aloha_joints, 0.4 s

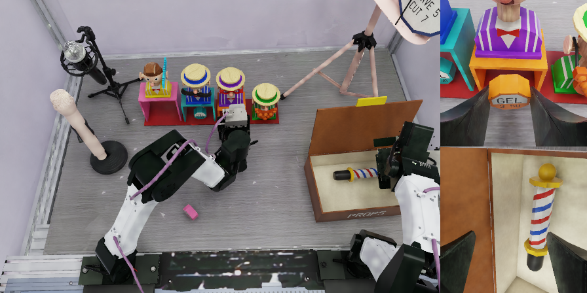R joints -21 57 35 -29 8 66, 252 -392 109, 52 -35 -78, -85 -11 -52, 77. L joints -50 128 60 63 -51 -6, 427 0 67, 100 2 -8, 2 -100 1, 40. Camera -167 13 957, 49 3 -87, -2 -100 -4
[-0.872, 2.241, 1.048, 1.095, -0.892, -0.103, 0.46, -0.358, 0.989, 0.603, -0.513, 0.145, 1.159, 0.89]

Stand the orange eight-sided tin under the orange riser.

[-0.846, 2.280, 1.040, 1.158, -0.840, -0.081, 0.00, -0.358, 0.989, 0.603, -0.513, 0.145, 1.159, 0.89]
